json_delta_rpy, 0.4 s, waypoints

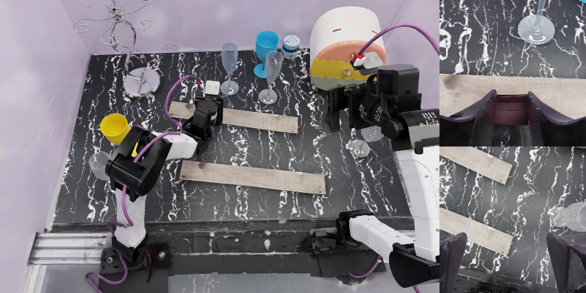R 243 -277 306, 74 12 -66, 16 -99 0, 91. L 462 49 67, 92 -19 -33, -21 -98 -1, 36. Camera -174 47 962, 47 -1 -88, -8 -100 -3

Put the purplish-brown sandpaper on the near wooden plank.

{"right": {"position": {"x": -0.1, "y": 0.0, "z": -0.2}, "rotation": {"roll": 0.0, "pitch": 0.1, "yaw": 0.0}, "grip": 1.00}, "left": {"position": {"x": -167.7, "y": -15.5, "z": 30.3}, "rotation": {"roll": 0.3, "pitch": -0.3, "yaw": 9.8}, "grip": 0.00}}
